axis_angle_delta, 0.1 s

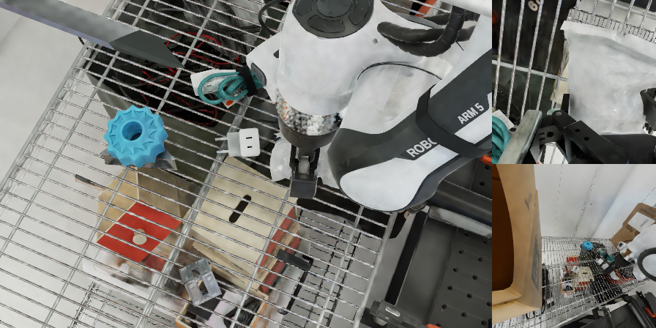R 524 -6 41, -2 0 -100, -34 94 1, 77. Camera 446 332 845, 17 -34 -92, -90 -44 0

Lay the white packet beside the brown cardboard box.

position: 2.8 3.2 6.1; rotation: 0.16 -0.95 -0.28 1.6; gripper: 3.7
